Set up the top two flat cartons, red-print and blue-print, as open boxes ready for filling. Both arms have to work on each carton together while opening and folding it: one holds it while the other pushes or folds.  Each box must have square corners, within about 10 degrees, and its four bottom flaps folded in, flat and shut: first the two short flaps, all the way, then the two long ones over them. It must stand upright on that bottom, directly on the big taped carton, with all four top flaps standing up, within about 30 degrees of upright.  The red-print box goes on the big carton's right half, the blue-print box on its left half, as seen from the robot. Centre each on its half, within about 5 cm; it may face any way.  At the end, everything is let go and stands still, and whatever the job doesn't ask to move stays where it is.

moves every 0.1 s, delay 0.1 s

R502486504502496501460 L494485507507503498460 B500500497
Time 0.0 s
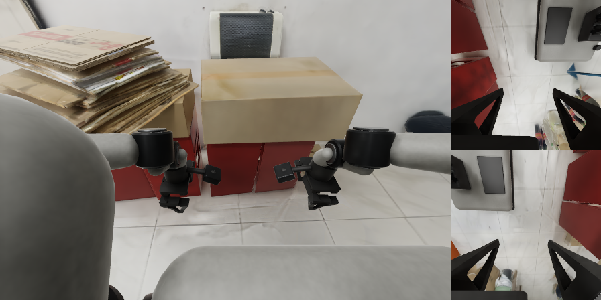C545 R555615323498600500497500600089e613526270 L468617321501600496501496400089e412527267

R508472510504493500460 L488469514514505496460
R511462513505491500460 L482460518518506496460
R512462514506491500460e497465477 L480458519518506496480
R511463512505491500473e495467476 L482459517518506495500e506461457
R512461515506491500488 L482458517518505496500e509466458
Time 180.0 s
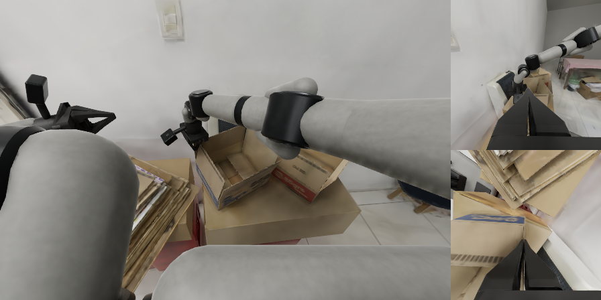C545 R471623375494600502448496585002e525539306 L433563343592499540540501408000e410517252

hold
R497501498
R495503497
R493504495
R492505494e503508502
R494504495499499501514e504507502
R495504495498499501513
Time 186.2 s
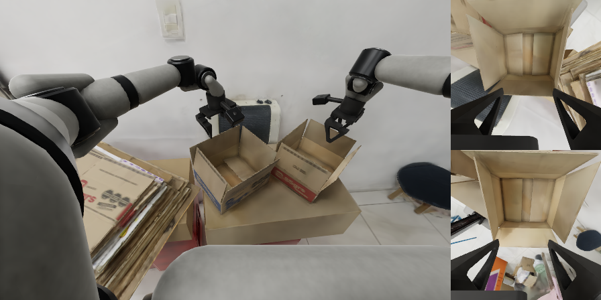C545 R594602371498600500572501569089e597523292 L497602375510599495418505443089e443537303

R502497501 L513503506503504505500
R501497501 L511505503502503504500
R502497501 L505506503501502504500
R502497501 L503505503501501503500e510493503
R502498500 L503503503501501503500e510491503
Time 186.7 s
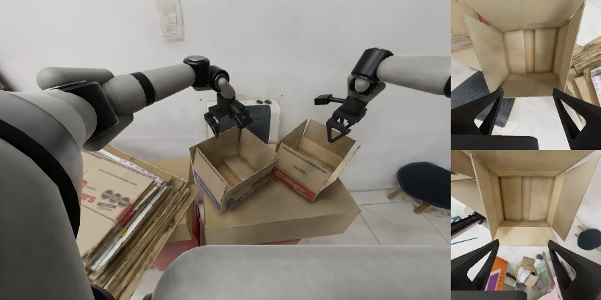C545 R594602371498600500573502569089e597523292 L501604376502600498415501447089e448535306

R502498500 L504500504
R501498501 L506500504501501501500
L504502503501501501500
R501498501 L503502503
R501498501 L500502502e505494501
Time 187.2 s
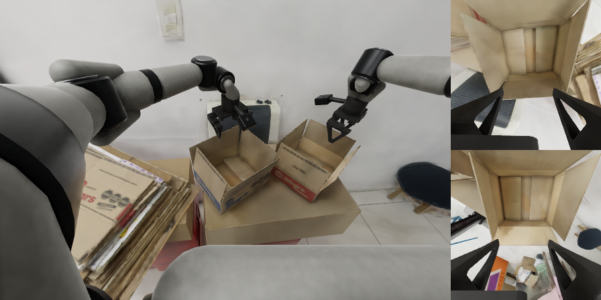C545 R594602370499600499573501569089e597523292 L504604377501600499414500449089e451534306

L499502502e504494500
L499499502
L501498502
L501498502
hold
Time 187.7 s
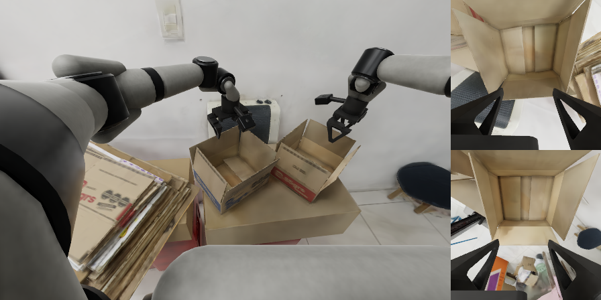C545 R595601371499600500573501569089e597523292 L503605377499600499414499449089e452533307

hold
hold
L499514498500497500500
L497529496500494501500
L495534494500493501500
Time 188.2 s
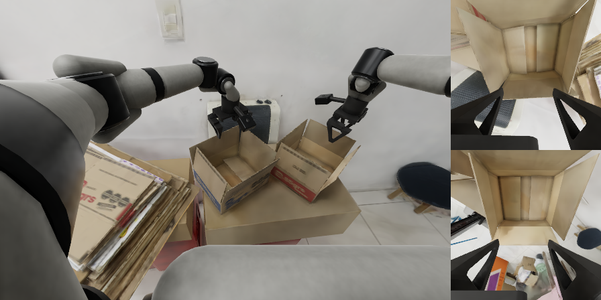C545 R595601371499600500573501569089e597523292 L503607378501600500416501445089e453534307

L496538493499496501500
L499536496
L496534499500498501500
L498537497
L499538498
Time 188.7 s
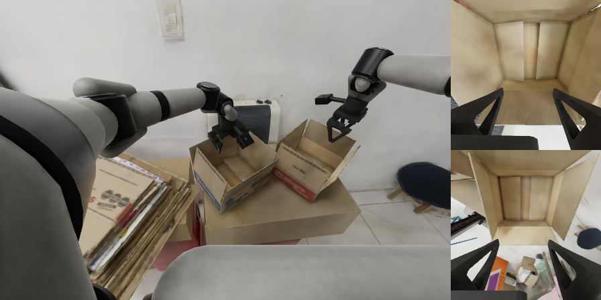C545 R595601371499600500573501569089e597523292 L503624376501600500418500442089e454542307

L499535498
L501536498
L501537498
L501534498
L502532497
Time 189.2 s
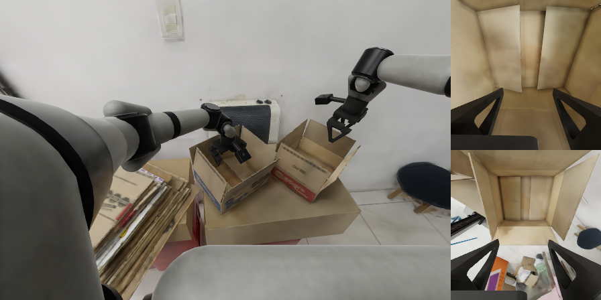C545 R595601371499600500573501569089e597523292 L502642375499600499419499442089e459551308

L502528499
L503525498
L502516498
L502512498
L501511500
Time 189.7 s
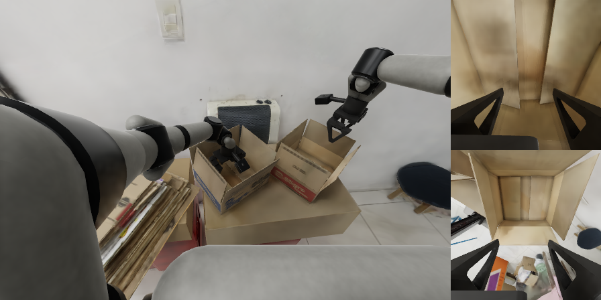C545 R595601371499600500573501569089e597523292 L502652376500600500419499442089e465557308

L500512499
L500512497
L501509498
L500507499
L500506499
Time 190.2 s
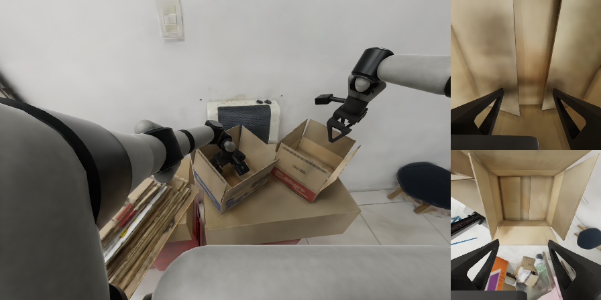C545 R595601371499600500573501569089e597523292 L502656376500600499419499442089e468558309

L500506499
L500507499
L500507498
L500506498
L499503498
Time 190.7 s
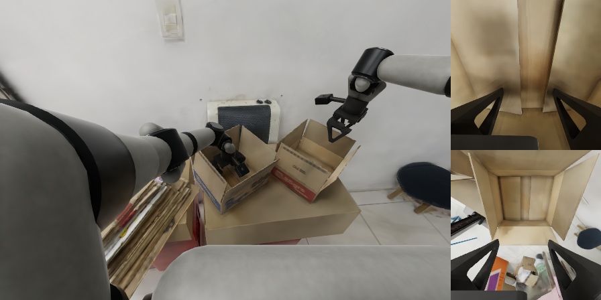C545 R595601371499600500573501568089e597523292 L502658376500600499418499442089e470560309

L499502499
hold
hold
hold
L500503499
L500504499
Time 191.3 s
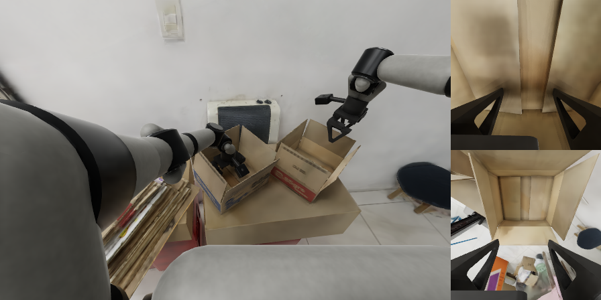C545 R595601371499600500573501568089e597523292 L502659375499600500419499442089e471560309

L500503499
hold
hold
hold
L500484500
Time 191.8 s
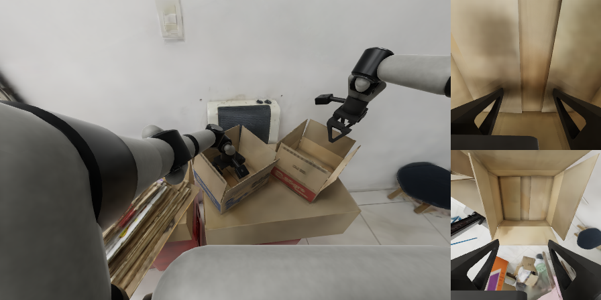C545 R595601371499600500573501568089e597523292 L502660375500600499418499442089e469559309

L500469500
L498450505
L491440509502498502500
L491440505
L492442503
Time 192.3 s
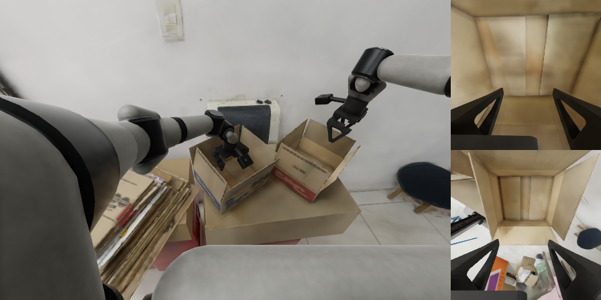C545 R595601371499600500573501568089e597523292 L504636375501600499418500442089e459547308

L493442502
L494442502
L494442501
L496442500e485473493
L499444491e482471490
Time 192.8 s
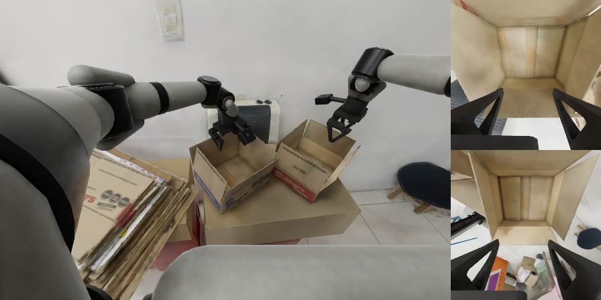C545 R595601371499600500573501568089e597523292 L503612375500600499418499443089e452533305

L502447481
L503452469
L504458463
L500476476
L496491492
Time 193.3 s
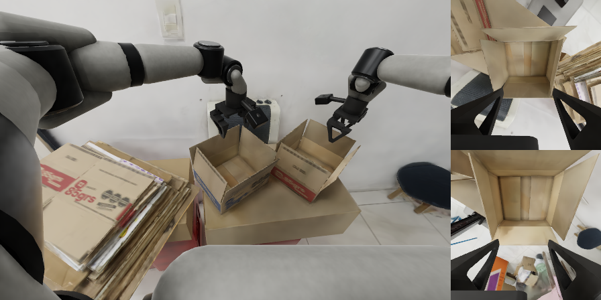C545 R595601371499600500573501568089e597523292 L508589363501600501418501443089e444521300

L494501499
L495502499
L498501498
hold
hold
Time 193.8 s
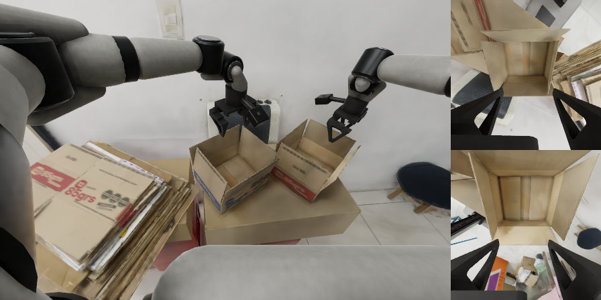C545 R595601371499600500573501568089e597523292 L506590363500600500418500442089e444519299

hold
hold
hold
hold
hold
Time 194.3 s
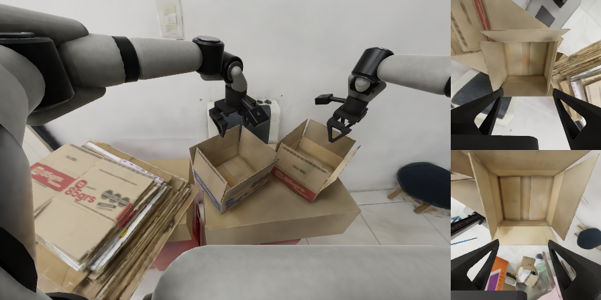C545 R595601371499600500573501568089e597523292 L506590363500600500419500442089e444519299

hold
hold
hold
hold
hold
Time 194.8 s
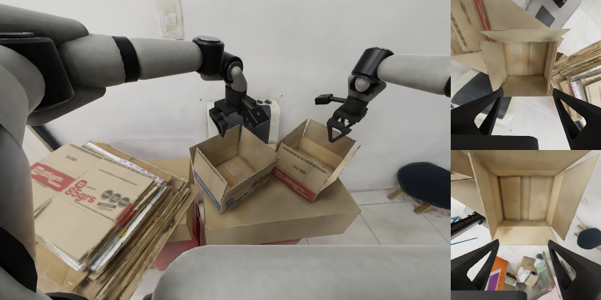C545 R595601371499600500573501568089e597523292 L506590363500600500419500442089e444519299

hold
hold
hold
hold
hold
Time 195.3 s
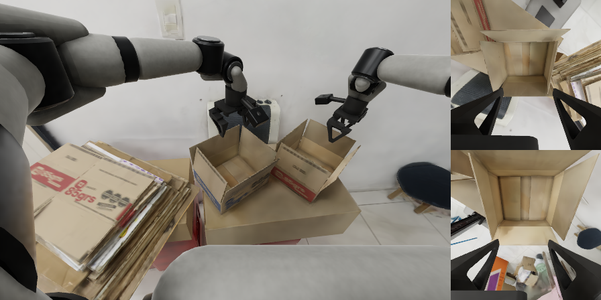C545 R595601371499600500573501568089e597523292 L506590363500600500419500442089e444519299

done
